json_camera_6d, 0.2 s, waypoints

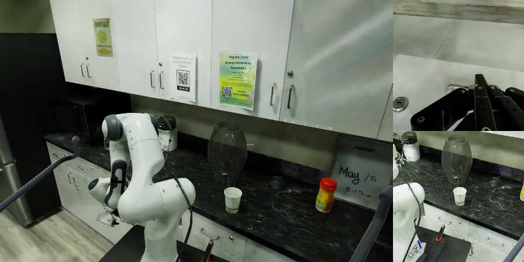R -354 511 1344, 42 75 52, -78 1 62, 0. Camera 841, 0 -93 -36
{"arm": {"position": [-0.354, 0.511, 1.344], "rotation": [-0.461, 0.667, -0.586, -0.782, 0.007, 0.623], "gripper": 0.000}}

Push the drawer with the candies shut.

{"arm": {"position": [-0.330, 0.508, 1.384], "rotation": [-0.472, 0.635, -0.611, -0.778, 0.026, 0.628], "gripper": 0.000}}
